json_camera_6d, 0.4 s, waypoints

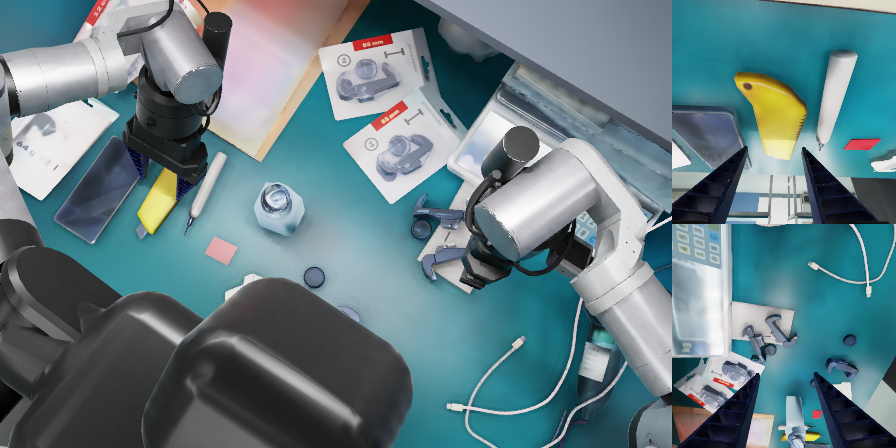R 180 30 1105, 0 21 98, -39 90 -20, 59. L -257 -59 1293, -20 52 83, 86 50 -11, 60. Camera 1286, 0 -22 -98
{"right": {"position": [0.180, 0.030, 1.105], "rotation": [0.921, 0.382, -0.083, -0.391, 0.899, -0.197], "gripper": 0.059}, "left": {"position": [-0.257, -0.059, 1.293], "rotation": [0.470, -0.692, 0.548, 0.860, 0.499, -0.107], "gripper": 0.060}}

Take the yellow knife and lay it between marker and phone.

{"right": {"position": [0.180, 0.030, 1.105], "rotation": [0.920, 0.384, -0.080, -0.392, 0.898, -0.199], "gripper": 0.060}, "left": {"position": [-0.260, -0.091, 1.218], "rotation": [0.471, -0.694, 0.544, 0.860, 0.500, -0.107], "gripper": 0.061}}
